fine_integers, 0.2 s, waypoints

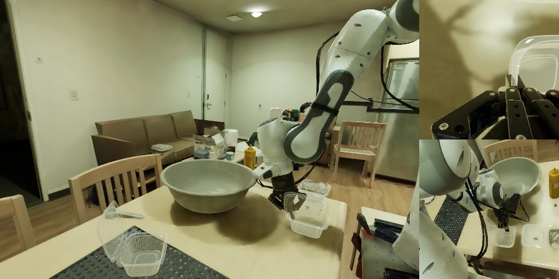R 350 36 38, -30 -9 -95, -95 -1 30, 3. Camera 229 747 463, 54 -81 -23, -83 -56 2
35007,3627,3811,20405,-19961,-2133,315

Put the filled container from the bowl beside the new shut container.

36238,3551,3527,20502,-20175,-1577,14
